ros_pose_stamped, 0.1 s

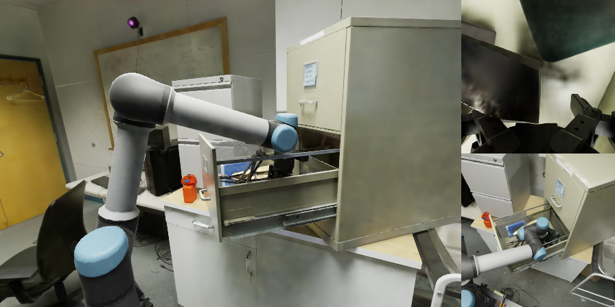R 546 -270 200, 4 8 -100, -46 -88 -9, 85. Camera -228 -553 563, 81 53 -23, 54 -84 -6
pose: {position: {x: 0.5458, y: -0.2695, z: 0.2003}, orientation: {x: -0.970, y: 0.240, z: -0.007, w: 0.045}}
gripper: {position: 0.0848}

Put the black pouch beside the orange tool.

pose: {position: {x: 0.5447, y: -0.2759, z: 0.2042}, orientation: {x: -0.969, y: 0.244, z: -0.001, w: 0.029}}
gripper: {position: 0.0849}
